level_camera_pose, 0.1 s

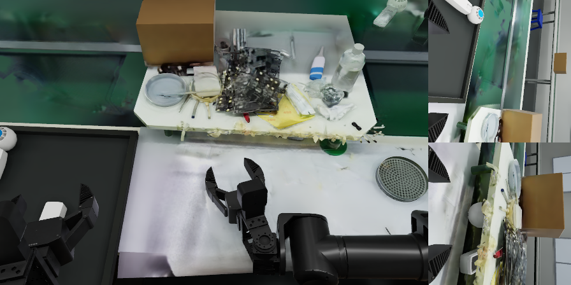R 31 689 383, -28 23 93, 96 0 28, 78. L -272 524 245, -19 36 91, 98 0 21, 94. Camera 743, 0 84 54, 100 0 0
R508672346472523593596500528078 L432631311481536591598500521094

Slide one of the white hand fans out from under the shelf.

R507673349474523594596500527078 L434632313482543589598500520094
